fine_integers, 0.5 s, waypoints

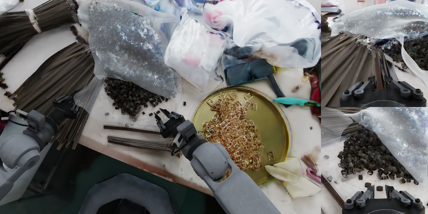R 459 20 9, 40 66 -63, 86 -51 0, 23. L 429 291 21, 86 -10 -50, -12 -99 0, 19. Camera 274 -62 876, 23 9 -97, 37 -93 0
45915,1983,950,-21864,-12406,-10366,2339,42928,29088,2097,26627,-1591,15469,1872

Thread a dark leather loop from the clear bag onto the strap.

45769,1829,883,-21860,-12401,-10372,2298,42906,29086,2114,26607,-1576,15495,1812
